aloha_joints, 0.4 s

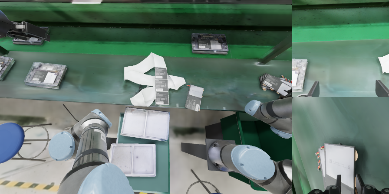R joints -119 -118 -144 38 84 96, 372 -778 49, 57 -44 -69, -54 43 -72, 27. L joints -45 -53 -110 -87 70 43, 370 441 431, 48 0 -88, -2 -100 -1, 87. Camera 51 15 753, 33 6 -94, 7 -100 -4
[-0.779, -0.918, -1.913, -1.514, 1.225, 0.745, 1.00, -2.078, -2.059, -2.514, 0.666, 1.459, 1.677, 0.30]

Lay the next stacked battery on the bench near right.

[-0.779, -0.918, -1.913, -1.514, 1.225, 0.745, 1.00, -2.058, -2.258, -2.552, 1.069, 1.421, 1.669, 0.30]
